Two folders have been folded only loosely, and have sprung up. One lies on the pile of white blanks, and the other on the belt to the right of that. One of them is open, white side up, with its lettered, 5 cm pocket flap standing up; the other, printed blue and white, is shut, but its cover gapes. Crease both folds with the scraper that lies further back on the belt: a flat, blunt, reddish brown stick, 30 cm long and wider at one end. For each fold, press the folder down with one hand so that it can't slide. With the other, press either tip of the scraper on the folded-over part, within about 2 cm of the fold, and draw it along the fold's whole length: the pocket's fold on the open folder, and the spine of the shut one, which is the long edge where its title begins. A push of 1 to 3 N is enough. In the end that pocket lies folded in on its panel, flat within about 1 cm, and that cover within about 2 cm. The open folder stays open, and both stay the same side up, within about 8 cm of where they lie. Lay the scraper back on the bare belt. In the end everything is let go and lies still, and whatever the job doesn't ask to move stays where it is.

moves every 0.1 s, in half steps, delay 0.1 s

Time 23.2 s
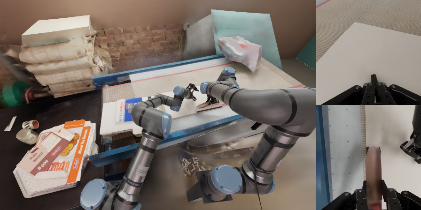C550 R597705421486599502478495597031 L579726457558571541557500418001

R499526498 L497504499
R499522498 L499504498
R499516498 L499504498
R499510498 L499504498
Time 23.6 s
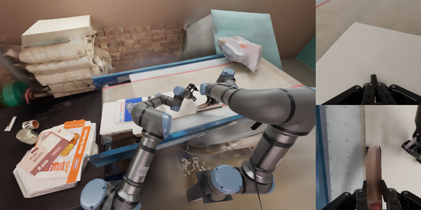C550 R597708421486599503478494597031 L579726457558571541557500418001

R499508498 L499504498
R499504498 L497504499
L497504499
L497504499
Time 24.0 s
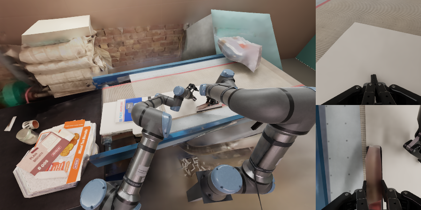C550 R597709421486599502478495597031 L579726457558571541557500418001

L499504498
L499504498
L499504498
L499504498
L499504498
R500508500 L497504499
R501520502 L497504499
R501532502 L499504498
R500544500 L499504498
R502542499 L499504498
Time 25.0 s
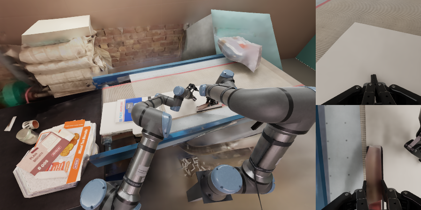C550 R597711421486599502478495597031 L579726457558571541557500418001

R503538501 L499504498
R507530501 L499504498
R510524502501500497490 L497504499
R524516504 L497504499
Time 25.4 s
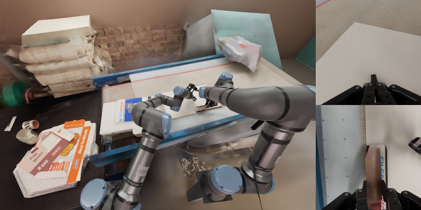C550 R597715421486599502478495597031 L579726457558571541557500418001

R535512507 L497504499
R550508511500500496490 L499504498
R562504516 L499504498
R572504518502500495490 L499504498
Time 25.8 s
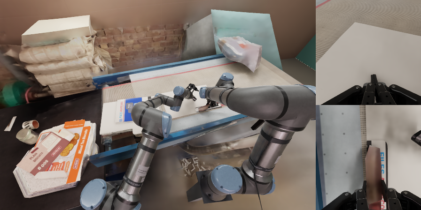C550 R601716422488599503478495597031 L579726457558571541557500418001

R576504518 L499504498
R579504519502500495490 L499504498
R580502518 L497504499
R580502518502500495490 L497504499
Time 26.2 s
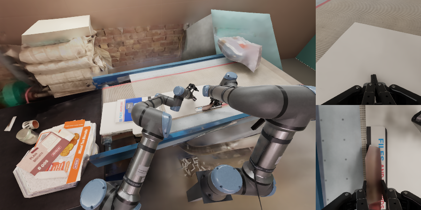C550 R609716424490599503478494597031 L579726457558571541557500418001

R580502518501500493490 L499504498
R580502518501500493490 L499504498
R580502518501500493490 L499504498
R580504518 L499504498
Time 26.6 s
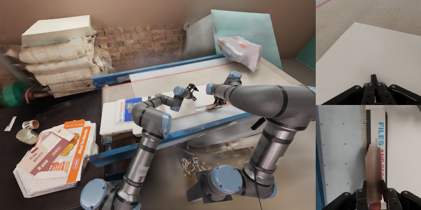C550 R618716426492600504478494597031 L579726457558571541557500418001

R580504518 L497504499
R579504519500500496490 L499504498
R579502519500500496490 L499504498
R580502518502500495490 L499504498
